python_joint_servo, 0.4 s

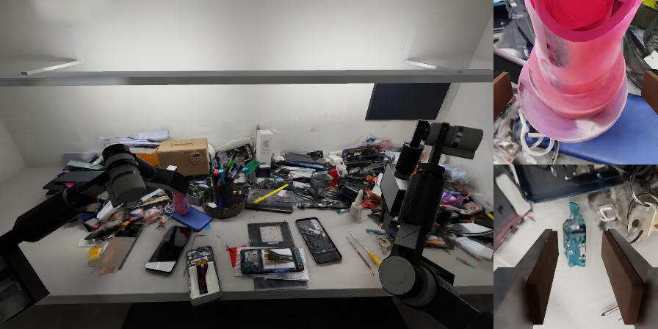R joints 161 -103 -58 -74 -47 130 72, 649 -419 51, 0 0 -100, -96 29 0, 24. L joints -144 -80 147 -100 -25 89 -45, 756 216 96, 61 -20 -77, -32 -95 0, 74. Torso joints 474. Base. Camera 127 1 557, 86 -1 -50, -1 -100 0
right.servo_j([2.803, -1.790, -1.015, -1.295, -0.825, 2.274, 1.255])
right.gripper.move(0.024)
left.servo_j([-2.521, -1.399, 2.573, -1.739, -0.434, 1.562, -0.785])
left.gripper.move(0.074)
torso.move(0.474)
base.move(0.000, 0.000, 0.000)

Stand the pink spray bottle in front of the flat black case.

left.servo_j([-2.521, -1.397, 2.572, -1.740, -0.438, 1.559, -0.779])
left.gripper.move(0.059)
